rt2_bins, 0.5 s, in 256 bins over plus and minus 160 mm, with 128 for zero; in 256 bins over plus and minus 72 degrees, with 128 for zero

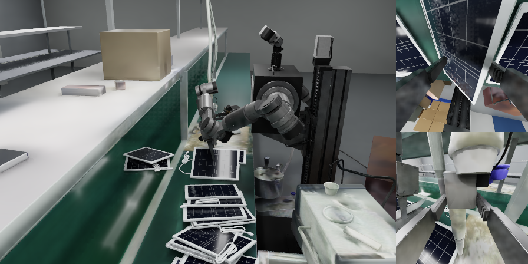R 283 -277 184, 90 43 -8, 44 -90 1, 43. L 251 -27 81, -27 14 -95, 0 -99 -15, 60. Camera 122 1425 728, 13 -93 -34, -99 -14 0

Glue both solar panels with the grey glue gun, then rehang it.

0 128 128 128 128 128 128 255 129 119 119 125 128 128 87
